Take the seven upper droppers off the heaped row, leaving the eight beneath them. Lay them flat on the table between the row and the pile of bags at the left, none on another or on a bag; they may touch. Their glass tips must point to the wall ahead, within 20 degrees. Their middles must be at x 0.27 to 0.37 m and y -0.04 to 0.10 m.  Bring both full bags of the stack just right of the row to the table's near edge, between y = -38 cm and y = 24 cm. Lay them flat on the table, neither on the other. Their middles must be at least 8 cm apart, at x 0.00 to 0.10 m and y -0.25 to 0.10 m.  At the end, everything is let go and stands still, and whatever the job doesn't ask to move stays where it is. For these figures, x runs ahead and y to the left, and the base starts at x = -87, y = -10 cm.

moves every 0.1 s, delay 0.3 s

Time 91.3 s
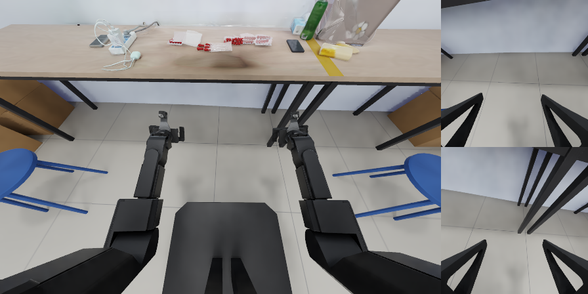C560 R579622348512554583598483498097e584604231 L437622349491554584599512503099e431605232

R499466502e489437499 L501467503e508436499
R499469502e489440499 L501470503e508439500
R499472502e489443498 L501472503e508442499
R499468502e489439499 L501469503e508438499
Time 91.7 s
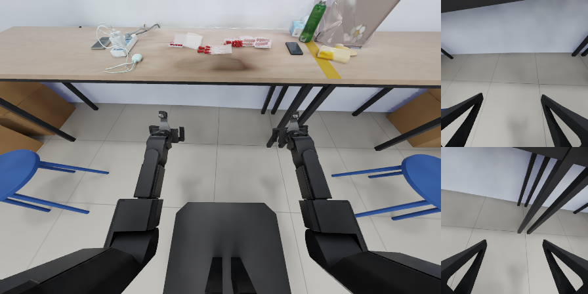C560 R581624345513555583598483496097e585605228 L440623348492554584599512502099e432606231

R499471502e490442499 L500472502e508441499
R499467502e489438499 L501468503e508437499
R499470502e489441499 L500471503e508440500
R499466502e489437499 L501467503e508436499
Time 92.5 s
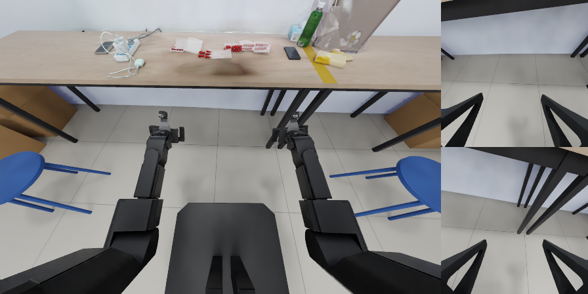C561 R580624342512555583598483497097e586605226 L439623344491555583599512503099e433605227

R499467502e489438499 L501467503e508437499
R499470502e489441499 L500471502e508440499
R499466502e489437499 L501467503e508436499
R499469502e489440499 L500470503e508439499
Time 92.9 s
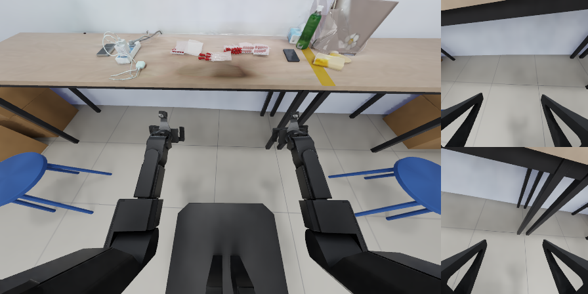C560 R577624346512554583598483498097e583605229 L436623347491554584599512503099e430606231

R499473502e489443499 L501473503e508442499
R499469502e490439499 L500469503e508438499
R499471501e489442499 L501472502e508441499
R499467502e489438499 L500467503e508437499
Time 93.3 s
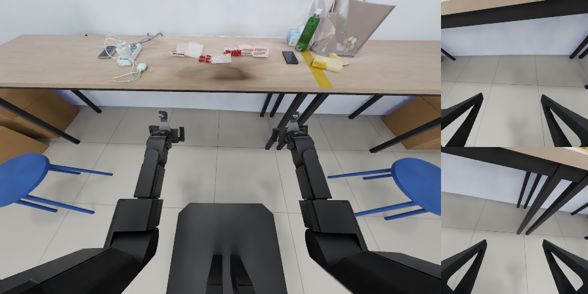C560 R577624346512554583598483498097e583606229 L436623347491554584599512503099e430606230

R499470502e490441499 L501471502e508440499
R499466502e489437499 L500467503e508436499
R499469502e489440499 L500470503e508439500
R499472502e489443499 L501473503e508442499
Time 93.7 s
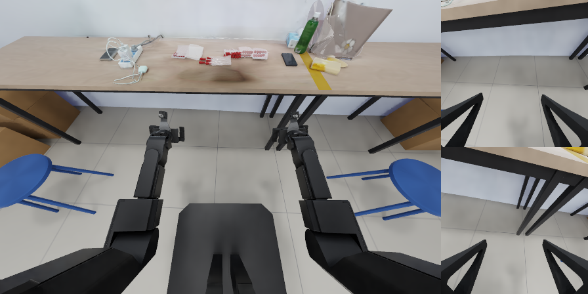C561 R581625348513555583598483497097e585606231 L440624351492554584599512502099e432607234

R499468502e489439499 L500469503e508438499
R499471501e489442499 L500472502e508441500
R499467502e489438499 L500468503e508437499
R499470502e490441499 L500471502e508440499
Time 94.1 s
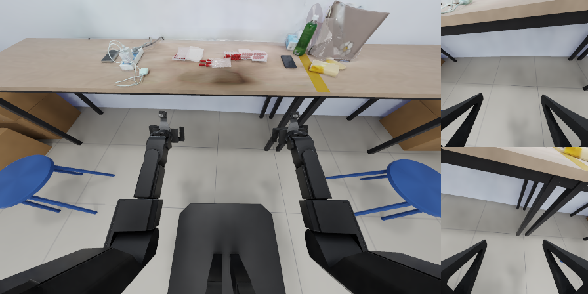C560 R577623347511554583598483498097e583604230 L436622347490554584599512503099e430605230

R499466502e489437499 L500467503e508436499
R499469502e489440499 L500471503e508439499
R499472502e489443499 L500473503e508442499
R499468502e489439499 L500469503e508438499
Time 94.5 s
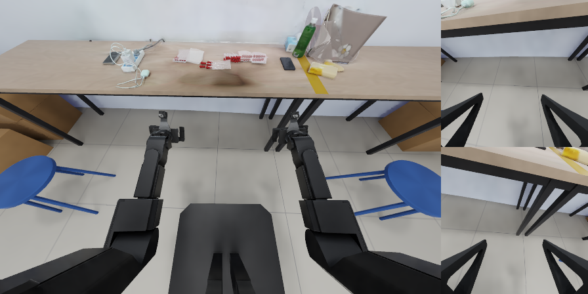C560 R578622345512555583598483497097e583604228 L437621347491554584599512503099e430604230

R499471501e490442499 L500471502e508441499
R499467502e489438499 L500467503e508437499
R499470502e489441499 L500471502e508440499
R499466502e489437499 L500467503e508436499
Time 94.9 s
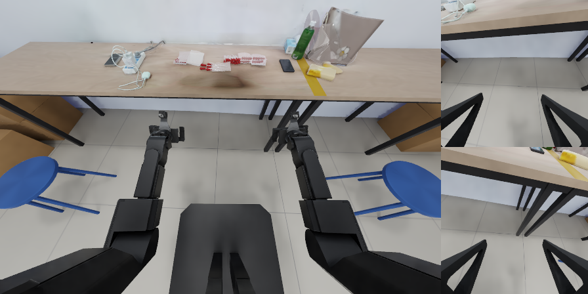C560 R578629345512554583598483497097e584610228 L437628346491554584599512503099e431611229

R499469502e489440499 L500470503e508439499
R499472502e489443499 L501473503e508442499
R499468502e489439499 L500469503e508438499
R499471501e490442499 L500472502e508441499
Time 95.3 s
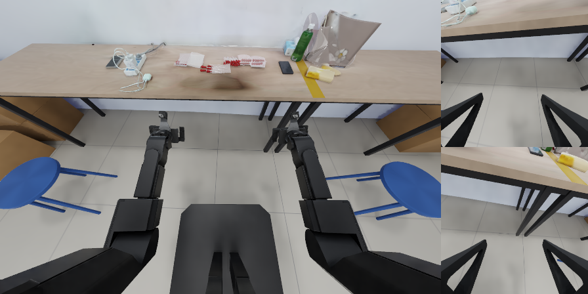C560 R578623348512555583598483497097e584605231 L437622349491554583599512503099e431605232

R499467502e490438499 L500468503e508437499
R499471502e489441499 L500471502e508440499
R499466502e489437499 L500467503e508436499
R499469502e489440499 L500471503e508439499
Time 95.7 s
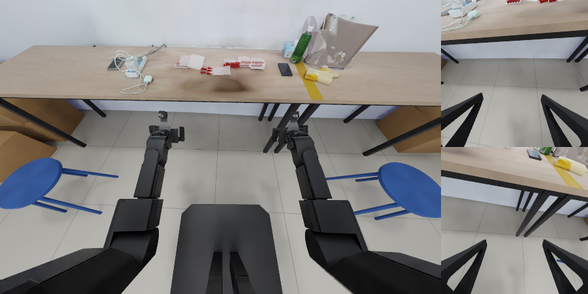C560 R583625346512554583598483497097e588606229 L443624348492554584599512502099e435607231

R499472502e489443499 L501473503e508442499
R499468502e489439499 L500469503e508438499
R499471501e489442499 L501471502e508441499
R499467502e489438499 L500468503e508437499
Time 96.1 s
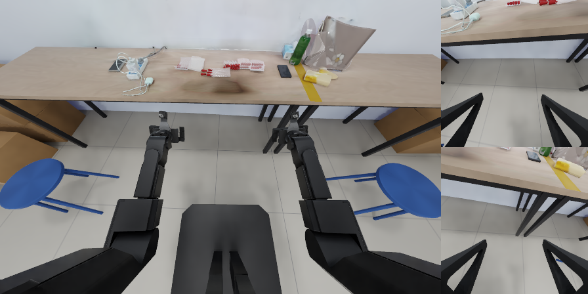C559 R577620348512555583598483497097e582601231 L436619350491554584599512502099e429602233

R499470501e490441499 L500472502e508440499
R499466502e489437499 L500467503e508436499
R499470502e489440499 L500471503e508439499
R499472502e489443499 L501473503e508442499
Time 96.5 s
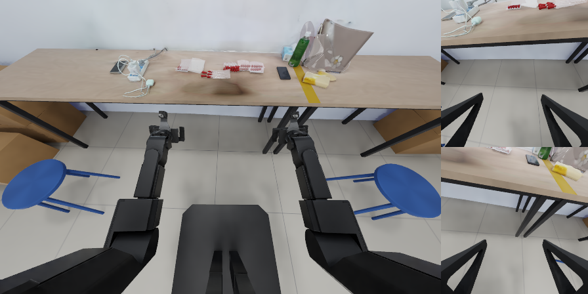C560 R577623349511555583598483498097e583604233 L436622350491554584599512503099e430605233

R499468502e489439499 L500469503e508438499
R499471502e489442499 L501472502e508441499
R499467502e489438499 L500468503e508437499
R499470502e489441499 L501471502e508440499
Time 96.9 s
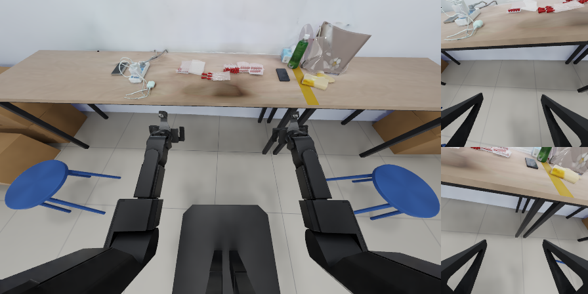C561 R581623347512554583598483497097e585604230 L440622350492554584599512502099e432605233

R499466502e489437499 L500467503e508436499
R499469502e489440499 L500471503e508439500
R499472502e489443499 L500473503e508442499
R499469502e489439499 L500469503e508438499
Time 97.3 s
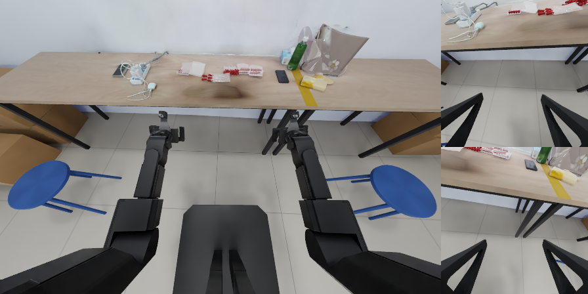C560 R577621348511555583598483498097e584603231 L436620347490554583599512504099e431603231

R499471501e489442499 L500471502e508441499
R499467502e489438498 L500468503e508437499
R499470502e489441499 L500471503e508440500
R499466502e489437498 L500467503e508436499
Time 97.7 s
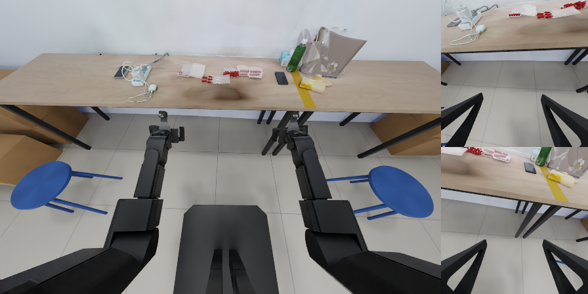C560 R584626347511554583598483499097e591608230 L443626346490554584599512504099e438609229

R499469502e489440499 L500470503e508439499
R499473502e489443498 L501473503e508442499
R499468502e490439499 L500469503e508438499
R499471501e489442499 L501472502e508441499
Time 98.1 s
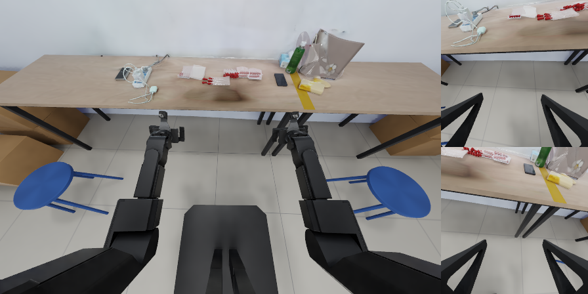C560 R579622347511555583598483498097e585603230 L438621347491554583599512503099e432604231

R499467502e489438499 L501468503e508437499
R499470502e490441499 L500471502e508440499
R499466502e489437498 L500467503e508436499
R499469502e489440499 L500471503e508439499
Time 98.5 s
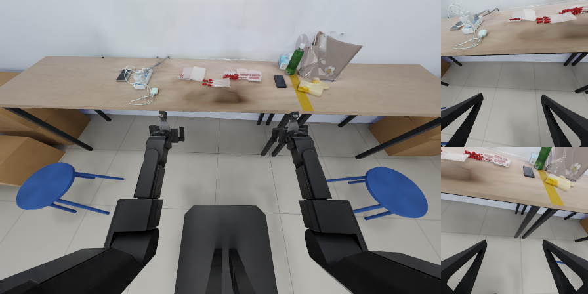C560 R577624348512554583598483497097e583605231 L437623349491554584599512502099e430606232

R499472502e489443499 L500473503e508442499
R500468502e489439499 L500469503e508438499
R499471502e489442499 L500472502e508441499
R499467502e489438499 L500468503e508437499
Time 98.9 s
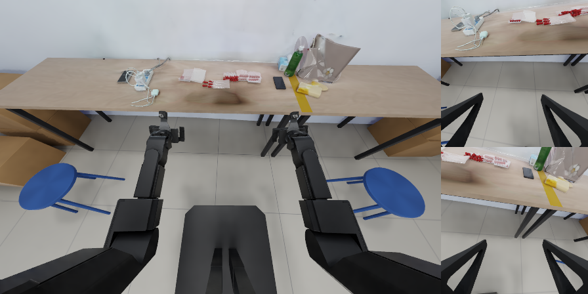C561 R578625345512555583598483497097e583606229 L437624347491554584599512503099e430607230

R499470502e489441499 L500471503e508440500
R499466502e489437499 L500467503e508436499
R499470502e489440499 L500471503e508439499
R499473502e489443499 L500473503e508442499
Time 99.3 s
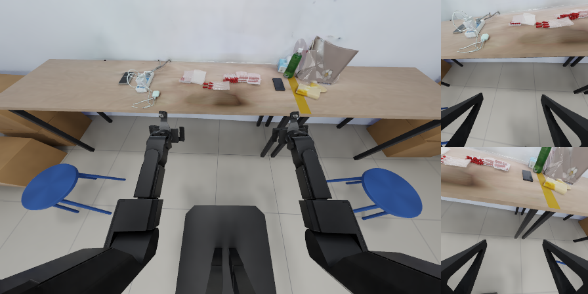C560 R580625343512555583598483497097e584607226 L439624345492554584599512502099e431607228

R499476502e489446499 L500476503e508445499
R499478501e490449499 L500479502e508448499
R500481501e490452499 L500482502e508451500
R500481500e491455499 L500483501e507454500
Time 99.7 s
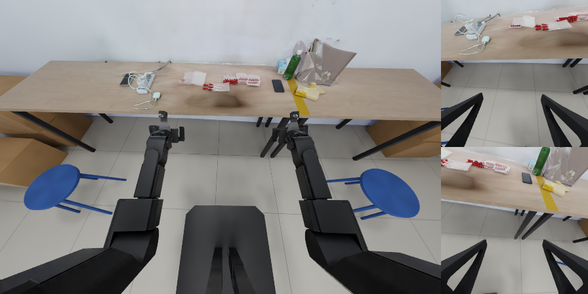C559 R578622349511554584598483498097e583604232 L437621350491553584599512503099e430604233

R500482500e491458499 L500482501e507457499
R499482500e491461499 L500482501e507460499
R499483500e492464499 L500483501e506463499
R500483500e494466499 L501484501e506466499
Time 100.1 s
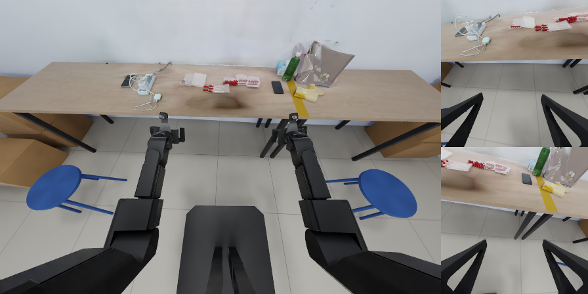C560 R579628348511554584598482498097e584608231 L437628348491554584599513503099e431609231

R501483500e495468499 L501483500e506469499
R500484500e496471499 L500482500e505471499
R499484500e497474499 L499482500e503474499
R500484499e498477499 L498484500e502477500
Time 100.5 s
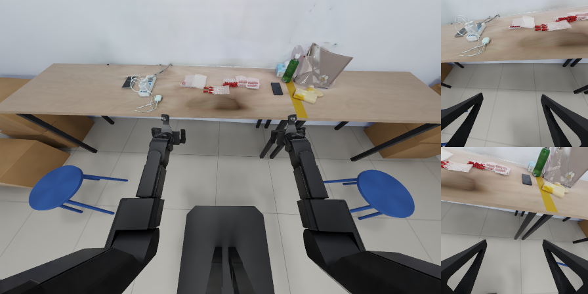C560 R579628349513554583598483496097e582605232 L438628353492554584599514500099e430606235

R500483500e499479499 L499484500e501479500
R500484501e499482500 L499484500e501482500
R500487500e499485500 L500487500e501485500
R500490500e499488500 L500490500e501488500
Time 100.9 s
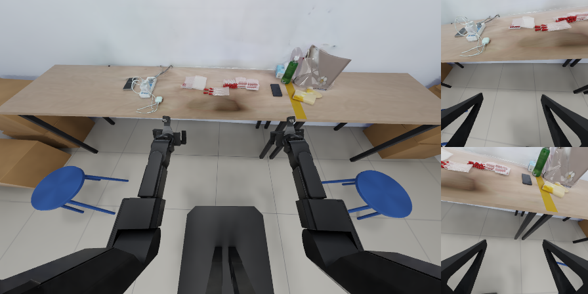C561 R577628345512554583598483497097e580603228 L437628347492554584599513501099e430604230

R500492501 L500493500
R500495501 L500496500
R500498501 L500498501
R499500500
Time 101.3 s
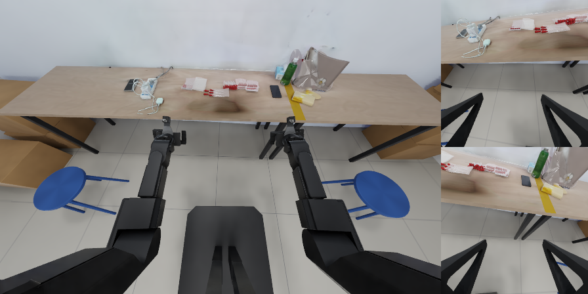C560 R584631347513554583598483496097e586606230 L443630351492554584599513500099e436606233

hold
R497502497496500501460 L500497499
R494504494490501502460 L500495498
R491504492487501503460 L500491494
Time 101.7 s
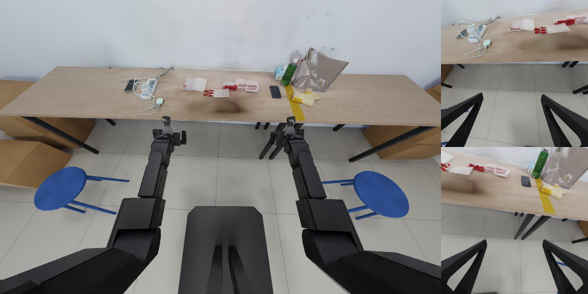C560 R584631347513554583598483496097e586606230 L443631351492554584599513500099e436607233

R488500494487500504460 L500485492
R487497497488500504464 L500482488
R488496497488500504480 L499484484
R486499496487500504500 L498482483
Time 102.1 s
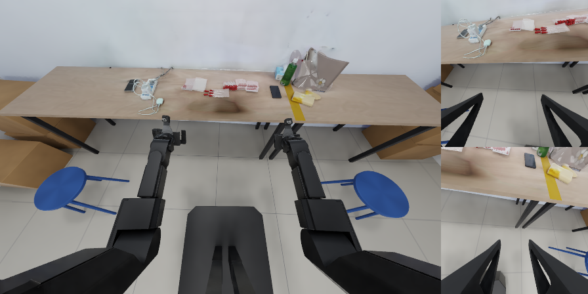C560 R582637342513570570599485497040e585606230 L443629350492554584599513501099e436607233

R487500496486501504500 L499479484
R487501496486501504500 L499478485
R487501497487500504500 L498479486
R487505494485500504500 L497482487
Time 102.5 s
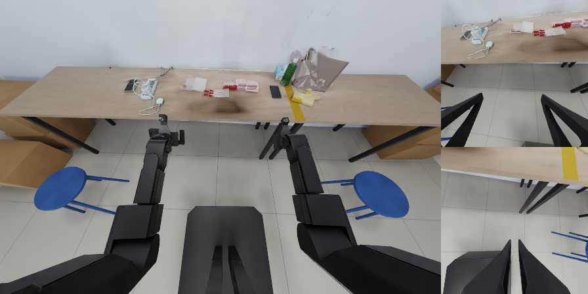C560 R579639337510585551599490498012e583606234 L444623345492554583599513501099e436607229

R487507494485500504500 L497484487
R487505496487500504500 L497488490
R488504497488500503500 L497492492
R492502501495500502500 L497496495
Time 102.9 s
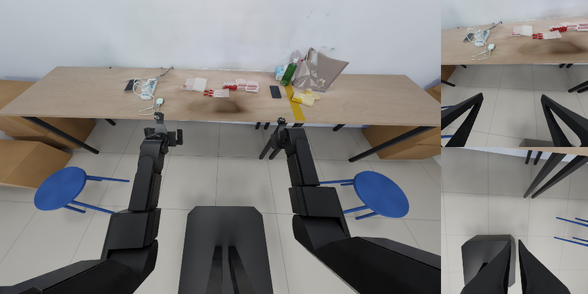C560 R575640333505595530600495498012e581606240 L444616341492554584599513501099e436607226

R494500505 L497499496
R496500503 L497500496
R497500502 L497500496
R497500502 L497500496
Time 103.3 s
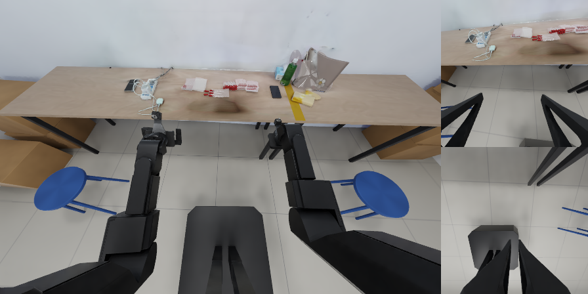C560 R573642331502599517600498498012e579606244 L444613340492553584599513501099e435607224

R497499502 L497500496
R498499502 L498500498
R499499502
R500498502
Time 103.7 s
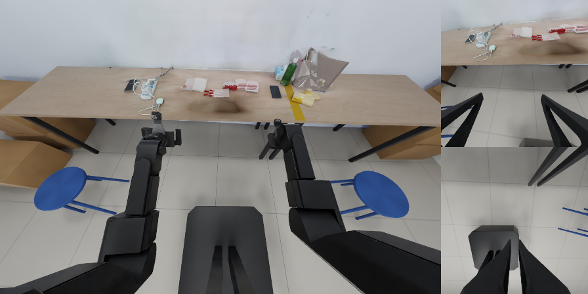C560 R572642331502598517600498498012e579606244 L444613339492554584599513501099e435607224

R500498501
hold
B505501501
B510502501
